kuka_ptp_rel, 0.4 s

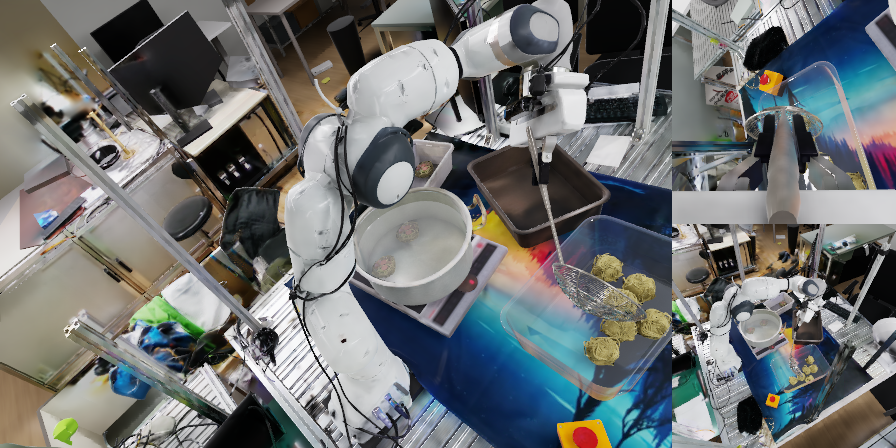R joints -17 18 13 -88 -29 62 68, 452 -166 378, -69 -31 -65, 24 75 -62, 12. Camera -93 -518 1006, 26 70 -66, 69 -62 -38

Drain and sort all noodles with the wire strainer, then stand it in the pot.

PTP_REL {A1 1.10, A2 5.57, A3 -0.03, A4 6.73, A5 -1.64, A6 -4.06, A7 -1.38}
GRIP(0.0)
